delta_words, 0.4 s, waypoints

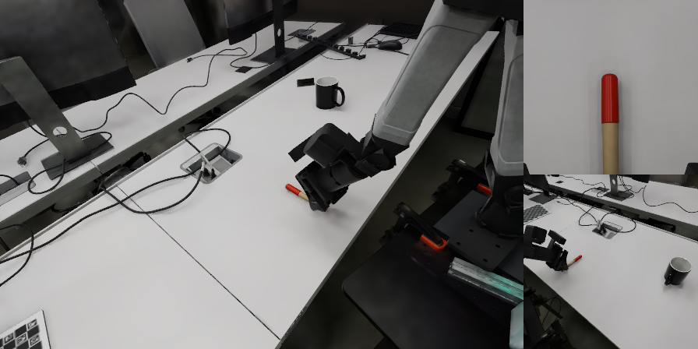R 72 509 433, -44 77 47, 73 0 68, 37. Camera 527, -9 67 74, 99 14 0

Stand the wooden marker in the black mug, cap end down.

R down 14 tipright 1 open 1
